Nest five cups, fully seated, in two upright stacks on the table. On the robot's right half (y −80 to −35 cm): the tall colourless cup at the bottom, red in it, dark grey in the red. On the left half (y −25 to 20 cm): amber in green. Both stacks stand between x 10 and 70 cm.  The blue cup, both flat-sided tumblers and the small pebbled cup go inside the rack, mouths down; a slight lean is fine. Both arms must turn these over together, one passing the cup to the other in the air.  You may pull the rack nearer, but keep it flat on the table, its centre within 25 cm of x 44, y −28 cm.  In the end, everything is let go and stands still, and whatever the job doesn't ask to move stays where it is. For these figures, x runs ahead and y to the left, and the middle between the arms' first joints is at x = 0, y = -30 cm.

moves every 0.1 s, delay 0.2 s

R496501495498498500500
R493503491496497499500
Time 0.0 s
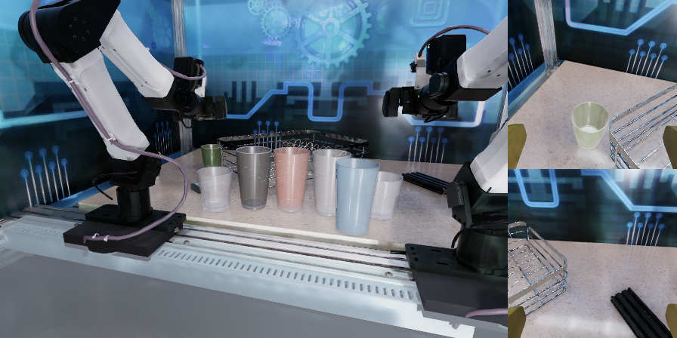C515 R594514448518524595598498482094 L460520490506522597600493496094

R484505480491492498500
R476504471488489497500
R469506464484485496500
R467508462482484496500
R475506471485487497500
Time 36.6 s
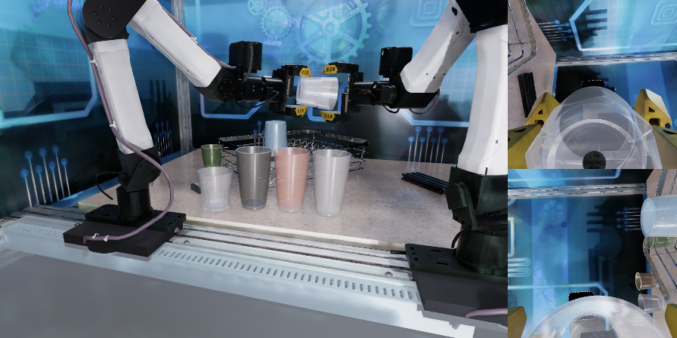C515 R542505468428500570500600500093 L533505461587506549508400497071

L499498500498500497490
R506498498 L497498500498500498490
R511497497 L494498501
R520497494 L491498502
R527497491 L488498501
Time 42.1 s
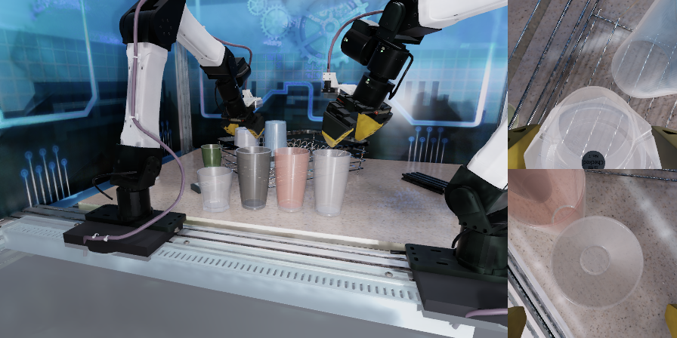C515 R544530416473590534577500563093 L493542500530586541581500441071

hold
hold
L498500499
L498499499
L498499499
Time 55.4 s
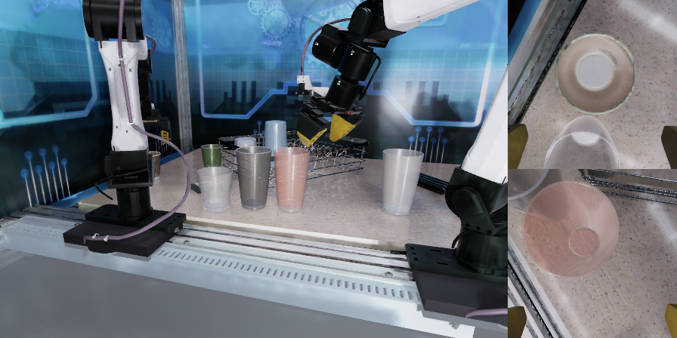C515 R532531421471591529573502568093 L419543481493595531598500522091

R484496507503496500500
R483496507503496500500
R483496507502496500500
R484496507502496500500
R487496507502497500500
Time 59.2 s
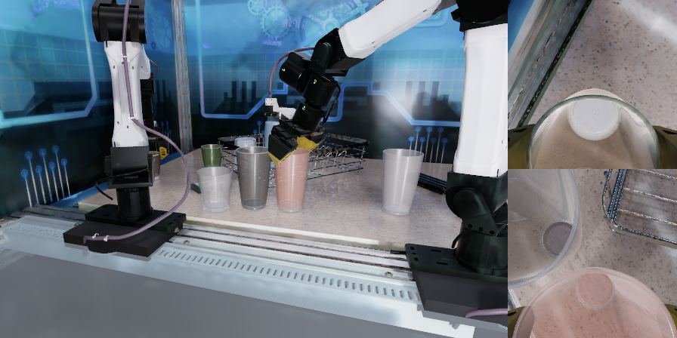C515 R516543431468590529567500574082 L417557491494595530598500522071

L500500500500500500460
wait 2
R500493500 L500493500
R500487499 L500486500
R502472499 L501472500
R504461497500501499490 L503461498499499500490
R518451493499506498490 L512456500498496500490
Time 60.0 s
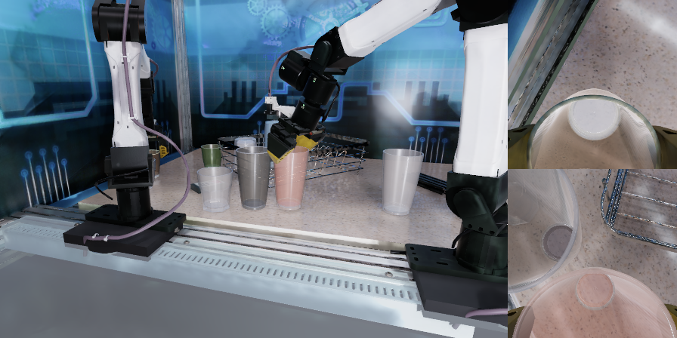C515 R515540432467590530568500574082 L416555493493595531598500522071

R532446489498511498490 L521454501498492500490
R544451486497515498490 L528461502497490499490
R550454485497518499490 L529471500497487499490
R552461487498519499490 L523480498495485499490
R552467488497520498490 L522488499494484499490
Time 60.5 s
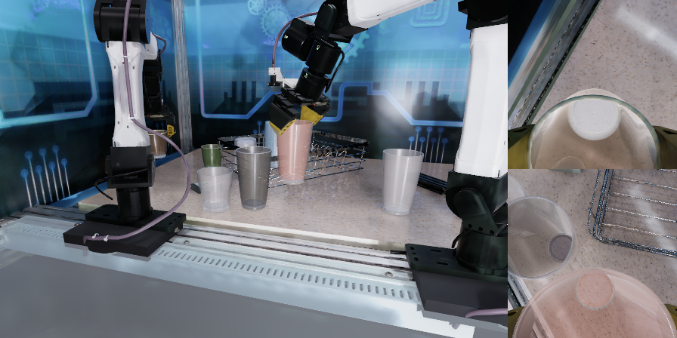C515 R521523432470589534575500566082 L424538500492594534597499525071

R551469487497520499490 L523492502494483499490
R548470488498519499490 L522494502494484500490
R550469487499519499490 L522494502495484500490
R551468486499519499490 L522493504495484501490
R549470486499518499490 L520493503495484501490
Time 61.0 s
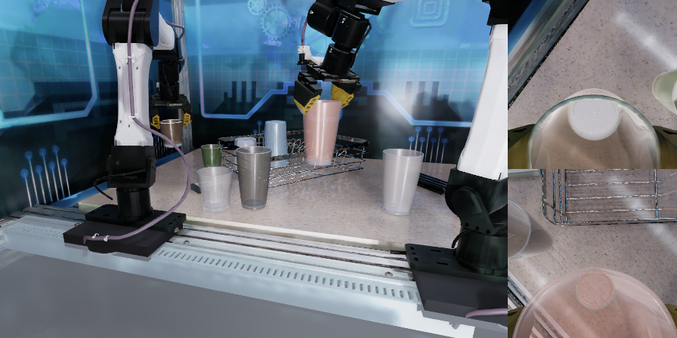C515 R534514432479590538587500549082 L434533505490594532593498536071

R551472486499518499490 L521494503495485501490
R552475484499518499490 L520496502495486501490
R553476483499518499490 L519496502495486502490
R554479482499515499490 L520498503495488502490
R554482482499512499490 L521499503495489502490
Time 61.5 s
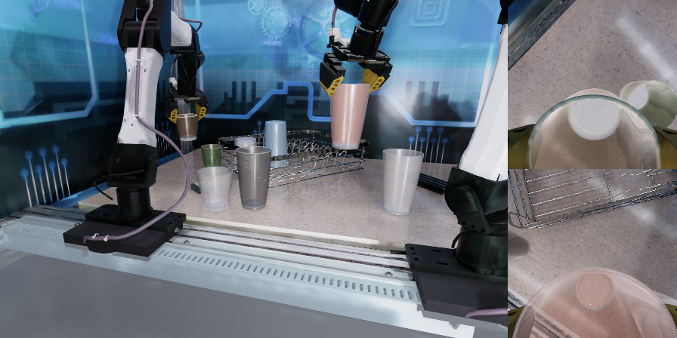C515 R552505432489590542596500527082 L446529512487594530587496549071

R552486482499510499490 L520500502495491502490
R535489482499504500490 L511502496494492503490
R526492482 L509504495494494503490
R522494483500497501490 L508505495494494504490
R522496483500496501490 L509506497495495504490
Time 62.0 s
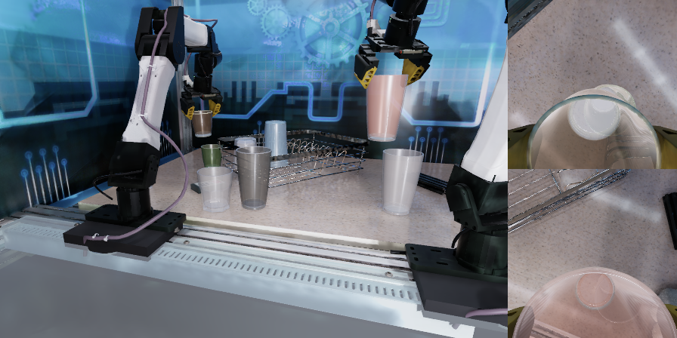C515 R569501431497590543599498510082 L455528518487595530584495554071

R520498483499497500490 L510507497495496503490
R514501483499495501490 L507506495495497503490
R510503483498495501490 L503505494496497503490
R507506483497496501490 L500507493496497503490
R504507484498496501490 L500509492496497504490
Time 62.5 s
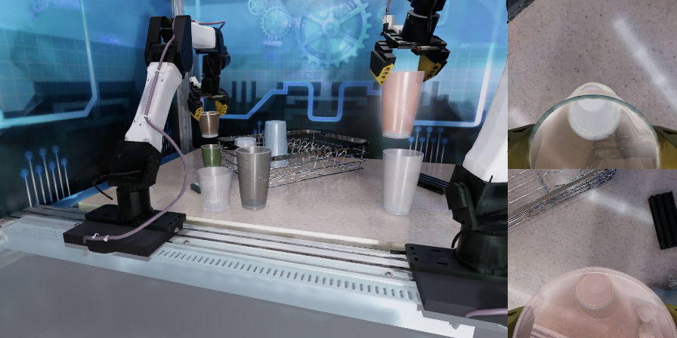C515 R577500430497590544599498510082 L460529521486595529583496555071

R503509485498496502490 L500511493496497504490
R504509486499497502490 L501513494496497504490
R504506489500497502490 L500513494496498503490
R501502491501497502490 L498510494496498503490
R499499492502497502490 L497508493496498503490
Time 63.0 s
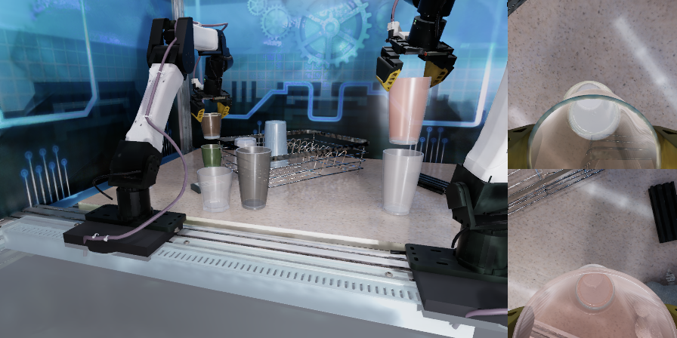C515 R579503428497591541599498511082 L462531521485595528583496556071

R498498493502498502490 L497508493496498503490
R499498492502498502490 L497508493496498503490
R499499492502498502490 L497507493496498503490
R499498493 L497506494497498503490
R499499496 L498504495497498502490
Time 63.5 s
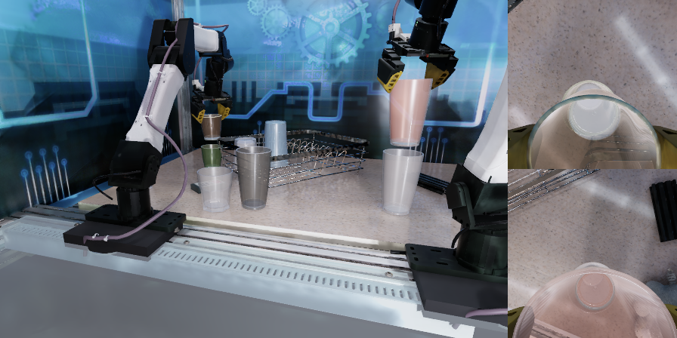C515 R579504427496591542599499512082 L462532521485595527583497556071

L498503495498499502490
R500502501 L498502496
L499500498
L499500498
hold
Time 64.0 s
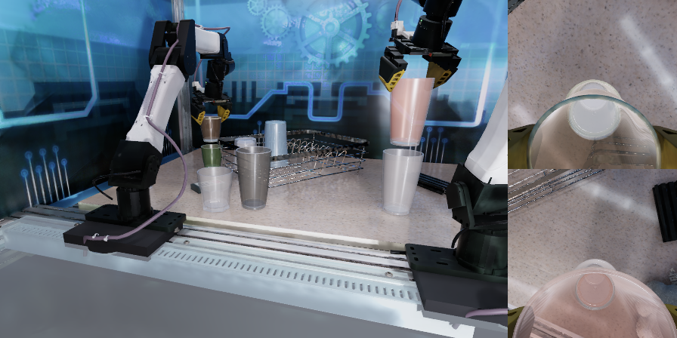C515 R579503426494590543599500514082 L461533520482595525582500557071

hold
hold
R501503501
R501506502501500500490
R501508502
R501507502
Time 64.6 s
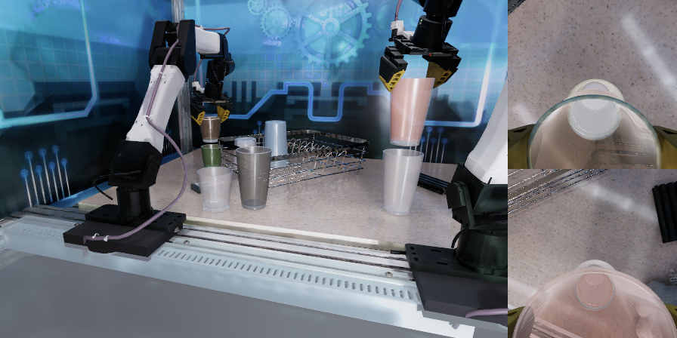C515 R579504426494590543599500514082 L461533520482595524582501557071

R500503501
R500503500503500501490
hold
R500503499
R499503500
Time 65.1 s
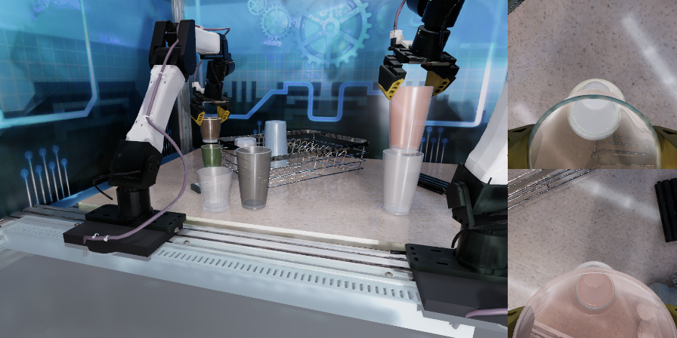C515 R580508426494591542599500513082 L461533520482595524582501557071

R499503500
R499503500
R499503500
R499503499
R499504499
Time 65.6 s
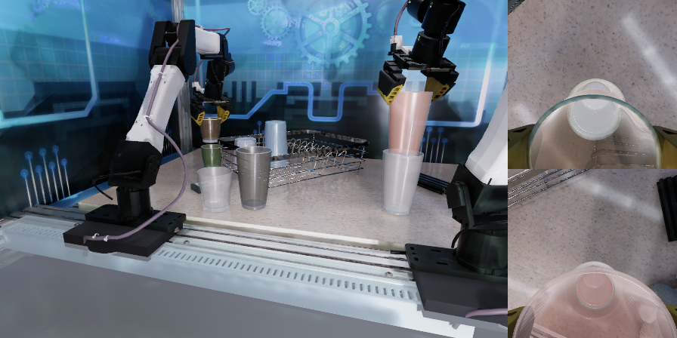C515 R580511427494590542599501513082 L461533520482595524582501557071

R499504500
R499503500
R499504500 L501501500501500501490
R499504500 L501503500502500502490
R499503500 L501502501503500502490
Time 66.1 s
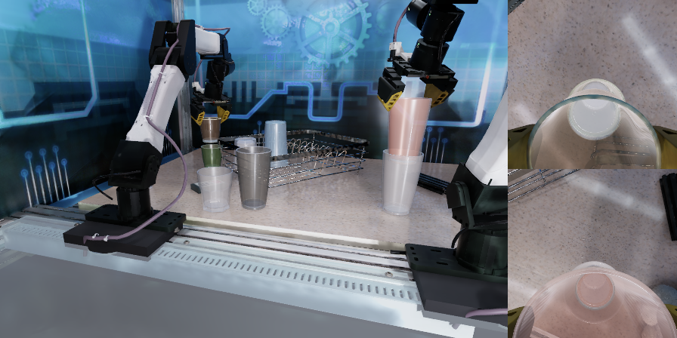C515 R580514427494591542599501513082 L461534520482595524582501557071

R500503500 L501498504505499502490
R499503500 L501493508508499501490
R500503499 L500491509508499501490
R500504499 L500494508508499500490
R499504500 L499497509507498500490
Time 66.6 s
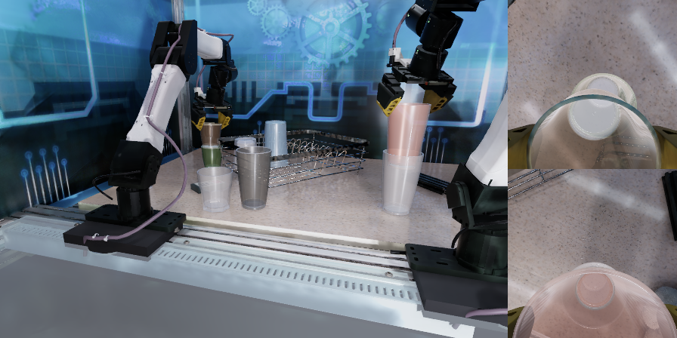C515 R580517427494590542599501513082 L461538517479595521582506556071

R499503500 L499499508506498499490
R499503500 L500501509505499499490
R499503501 L500501508505499499490
R499503500 L500500507505499499490
R499504500 L500500507505499499490
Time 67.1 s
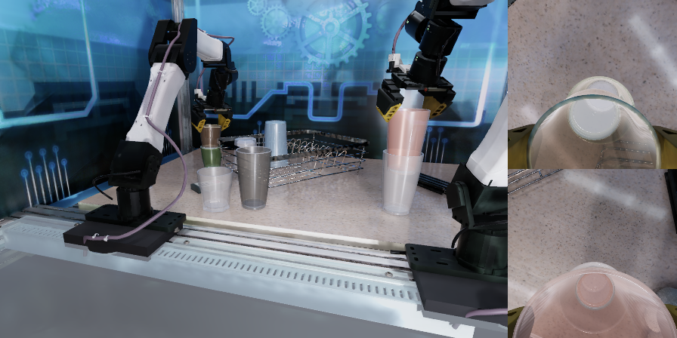C515 R580520426494590542599501513082 L461540518478595523582505556071

R499504500 L500499508505499499490
R499503500 L500497508506499499490
R499503500 L500498508506499499490
R499504501 L500499507505499499490
R499504500 L500496508506499499490
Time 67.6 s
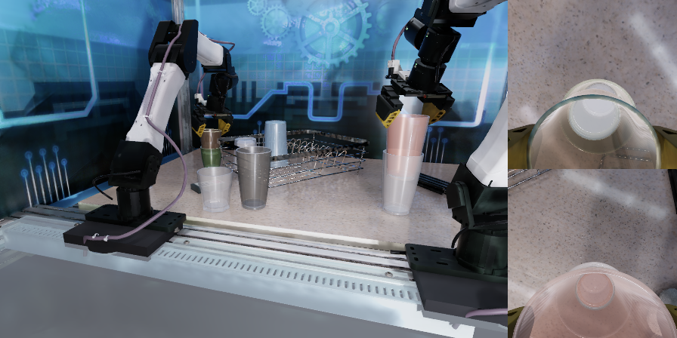C515 R580523426494590542599501513082 L461544517478595522582506556071

R499504500 L500495508506499498490
R499504500 L500497507506499499490
R499503501 L500496507506499499490
R499503501 L501495508506499499490
R499503501 L501494509506499498490
